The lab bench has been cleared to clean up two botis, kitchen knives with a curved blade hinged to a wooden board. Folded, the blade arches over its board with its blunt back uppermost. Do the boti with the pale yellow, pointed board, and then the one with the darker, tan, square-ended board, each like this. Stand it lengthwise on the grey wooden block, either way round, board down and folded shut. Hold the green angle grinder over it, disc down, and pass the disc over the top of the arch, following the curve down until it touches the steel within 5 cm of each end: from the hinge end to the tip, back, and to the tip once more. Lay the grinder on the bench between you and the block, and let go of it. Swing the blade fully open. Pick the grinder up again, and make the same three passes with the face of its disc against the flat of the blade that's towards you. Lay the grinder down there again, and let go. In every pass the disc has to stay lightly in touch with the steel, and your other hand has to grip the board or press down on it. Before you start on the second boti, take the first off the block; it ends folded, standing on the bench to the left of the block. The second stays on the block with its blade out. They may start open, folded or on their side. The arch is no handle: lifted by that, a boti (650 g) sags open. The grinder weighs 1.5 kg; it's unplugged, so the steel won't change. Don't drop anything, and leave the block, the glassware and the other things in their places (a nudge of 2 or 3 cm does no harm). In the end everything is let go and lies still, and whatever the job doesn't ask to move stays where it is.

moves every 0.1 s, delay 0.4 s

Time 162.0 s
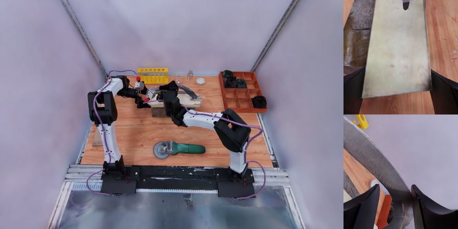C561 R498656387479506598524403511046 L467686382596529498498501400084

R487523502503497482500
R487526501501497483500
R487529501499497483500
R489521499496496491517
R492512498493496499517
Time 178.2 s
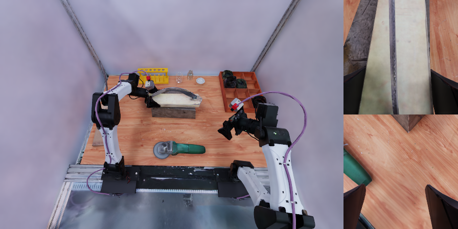C561 R563661326442557559571500570087 L482684383596528498498500400084

L508413498513504484490
L508417497514505484490
L507419496514505484490
L507419496515505484490
L508421496515505484490
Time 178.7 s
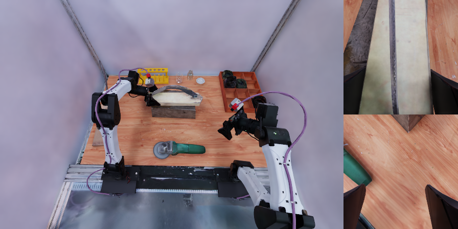C561 R563661326442557559571500570087 L482681383596528498499496400084

L507424495515505484490
L500426494514500486490
L493434493512496487490
L484450495509489489490
L477469500506483492490
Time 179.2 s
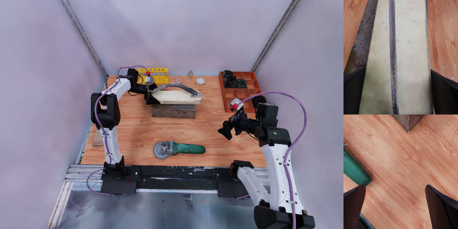C561 R563661326442557559571500570087 L482676384596528499499499400084

L471484509504478494490
L469489517504474496490
L467489523507470498490
L465487526509468499490
L463483528511466499490
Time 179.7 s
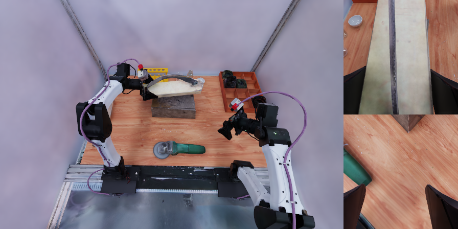C561 R563661326442557559571500570087 L478658381597521512510510401084

L461480530512465499490
L459478531513463499490
L457477531514462499490
L455475531514461498490
L452473532516460498490
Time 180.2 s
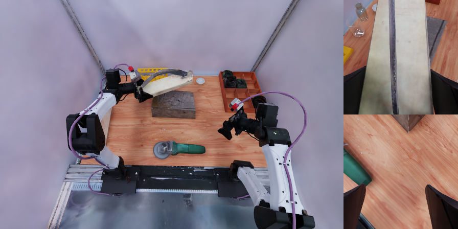C561 R563661326442557559571500570087 L468658381590521539538506408084

L450470532517459497490
L448467532518458497490
L446463531519457497490
L444459530520456497490
L442457529522456497490
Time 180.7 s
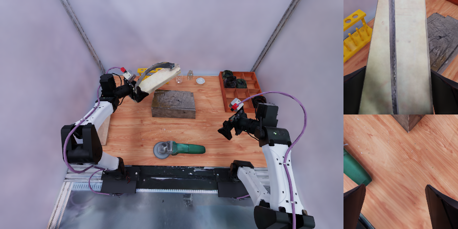C561 R563661326442557559571500570087 L458658383573522565566503425084

L441454528523455496490
L440455527524455496490
L439454526524455496490
L440458524525455496490
L441460522525455496490
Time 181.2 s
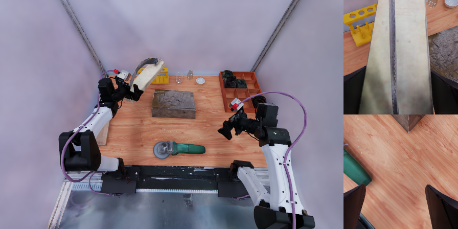C561 R563661326442557559571500570087 L447659386546525585588501452084

L445468522526458496490
L448477522526461497490
L455488522526467498490
L462499521525473498490
L468499518525478499490
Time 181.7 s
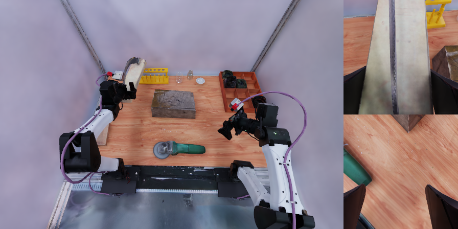C561 R563661326442557559571500570087 L434664388512528595599500487084

L473497517525481500490
L475488517526482500490
L476479518528483501490
L476466518529483501490
L477463516528484501490
